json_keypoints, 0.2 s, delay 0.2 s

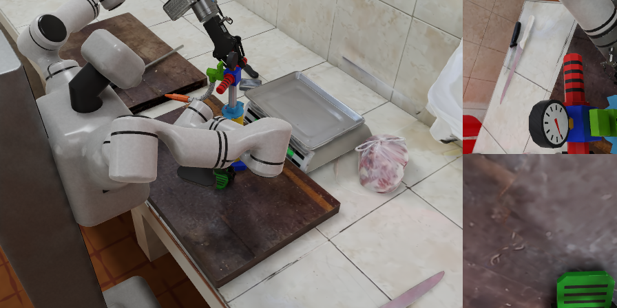R 299 -46 53, 36 21 -91, -52 85 0, 49. L 395 13 339, 12 -72 -68, -36 61 -71, 20. Camera -221 -833 1010, 42 60 -68, 82 -58 0
{"right": {"points": [256.7, -71.7, 161.9, 317.4, -75.4, 52.8, 281.2, -16.3, 52.6]}, "left": {"points": [380.7, 99.0, 421.1, 388.0, 24.6, 325.2, 402.1, 0.4, 353.2]}}

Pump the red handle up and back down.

{"right": {"points": [255.3, -72.9, 160.8, 312.2, -71.5, 51.4, 282.7, -23.5, 51.2]}, "left": {"points": [380.7, 99.8, 397.6, 390.2, 21.4, 306.4, 399.5, 5.5, 324.7]}}
